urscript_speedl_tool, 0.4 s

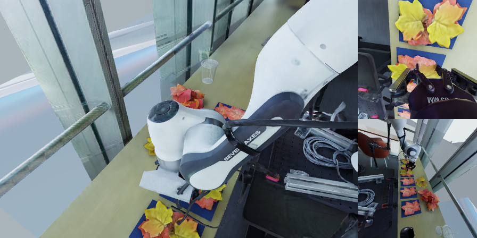R 8 630 353, 11 99 4, -94 9 34, 57. Camera 682, 0 68 73, 100 0 0

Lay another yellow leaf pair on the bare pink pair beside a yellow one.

speedl(in_tool([0.001, 0.002, 0.019, 0.00, 0.00, 0.00]), a=5)
rq_move(153)
